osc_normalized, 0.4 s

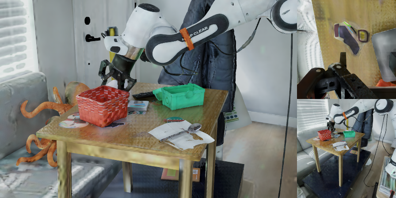R 821 -15 53, 46 -8 -89, -88 14 -46, 58. Camera 300 1217 486, 27 -90 -33, -96 -29 0

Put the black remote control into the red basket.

[-0.188, -0.226, 0.098, 0.138, 0.205, -0.296, -0.33]
